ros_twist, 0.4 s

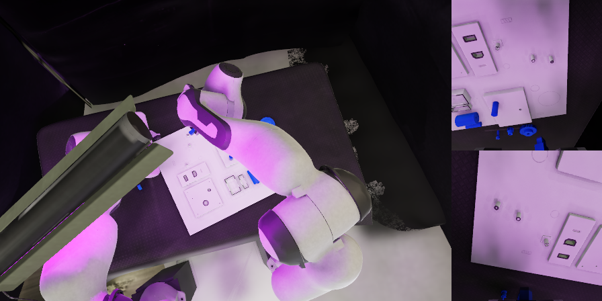R 510 -64 200, -19 49 -85, -93 -37 -1, 11. L 487 61 244, 2 -65 -76, 100 -4 6, 34. Camera 194 -61 1257, 20 -7 -98, -32 -95 0

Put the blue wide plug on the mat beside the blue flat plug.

right_twist: {linear: {x: -0.007, y: 0.043, z: 0.018}, angular: {x: 0.00, y: -0.01, z: -0.29}}
right_gripper: {position: 0.000}
left_twist: {linear: {x: 0.004, y: -0.023, z: 0.025}, angular: {x: -0.10, y: 0.07, z: 0.19}}
left_gripper: {position: 0.034}
